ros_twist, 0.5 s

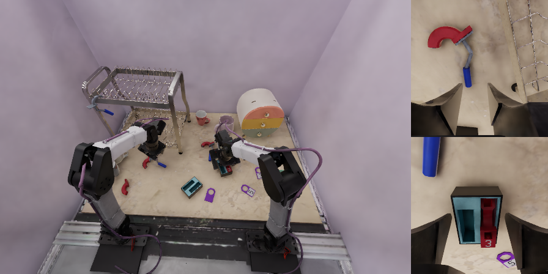R 342 -121 24, 32 10 -94, 31 -95 0, 87. L 362 234 75, 23 29 -93, 89 -45 8, 40. Camera -91 -47 801, 63 4 -78, 4 -100 -1

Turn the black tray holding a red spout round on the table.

right_twist: {linear: {x: 0.000, y: 0.000, z: 0.000}, angular: {x: 0.00, y: 0.00, z: 0.00}}
right_gripper: {position: 0.088}
left_twist: {linear: {x: -0.010, y: -0.027, z: -0.015}, angular: {x: -0.14, y: 0.11, z: 0.03}}
left_gripper: {position: 0.039}
